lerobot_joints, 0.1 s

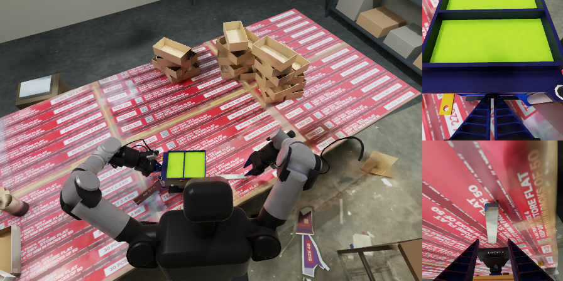R joints 33 -159 -2 -99 159 55 -33, 354 -221 72, -2 48 -87, -100 4 4, 46. L joints 40 139 26 -93 5 -63 21, 364 189 134, -4 -75 -66, -100 5 0, 7. Camera -200 -37 1220, 55 -1 -83, -6 -100 -3
{"right_j1.pos": 33.4, "right_j2.pos": -159.2, "right_j3.pos": -2.4, "right_j4.pos": -98.6, "right_j5.pos": 158.5, "right_j6.pos": 55.1, "right_j7.pos": -33.2, "right_grip.pos": 44, "left_j1.pos": 39.9, "left_j2.pos": 139.3, "left_j3.pos": 25.5, "left_j4.pos": -93.2, "left_j5.pos": 5.3, "left_j6.pos": -63.3, "left_j7.pos": 20.8, "left_grip.pos": 7}

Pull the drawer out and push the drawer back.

{"right_j1.pos": 33.4, "right_j2.pos": -159.2, "right_j3.pos": -2.4, "right_j4.pos": -98.6, "right_j5.pos": 158.5, "right_j6.pos": 55.1, "right_j7.pos": -33.2, "right_grip.pos": 44, "left_j1.pos": 39.6, "left_j2.pos": 139.7, "left_j3.pos": 25.8, "left_j4.pos": -94.0, "left_j5.pos": 5.6, "left_j6.pos": -62.4, "left_j7.pos": 20.3, "left_grip.pos": 0}
